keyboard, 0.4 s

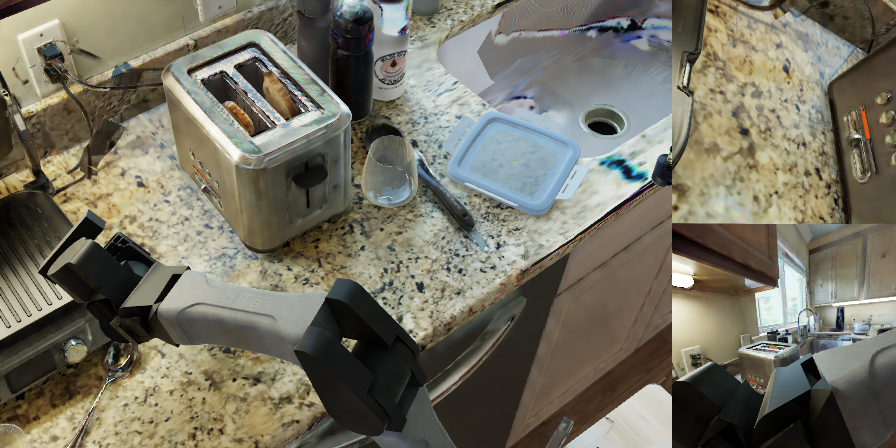R -228 943 695, -14 49 86, 67 -59 45, 0. Camera 1025, 0 77 64, 100 0 0

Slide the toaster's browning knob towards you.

> d10 f6 w28 i5 q1 l3
